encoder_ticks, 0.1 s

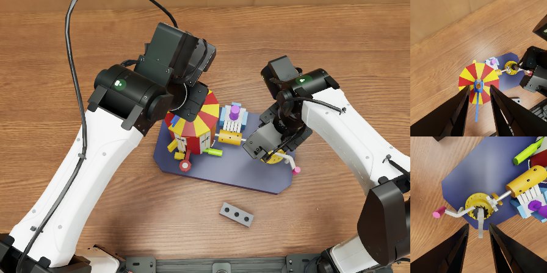R joints 21 99 76 -66 0 -109, 293 -138 114, 0 0 -100, 77 64 1, 34. L joints -30 90 96 -65 0 1, 333 61 282, 45 -26 -86, -51 -86 -1, 34. Camera 30 36 886, 33 -1 -94, -2 -100 0
2283,3175,2912,1291,2046,809,34,1707,3067,3143,1306,2047,2065,34

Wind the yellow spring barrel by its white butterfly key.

2282,3187,2894,1317,2045,831,34,1692,3089,3248,1227,2020,2070,35
